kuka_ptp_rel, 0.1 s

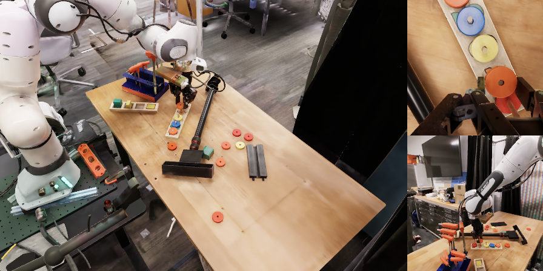R joints -1 21 3 -118 -5 129 -11, 542 11 59, -19 -7 -98, -29 96 -2, 36. Camera 82 -814 862, 39 56 -73, 82 -57 0

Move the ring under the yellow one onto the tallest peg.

PTP_REL {A1 -0.01, A2 -0.49, A3 0.01, A4 0.09, A5 0.06, A6 -0.58, A7 -0.07}
GRIP(0.0)
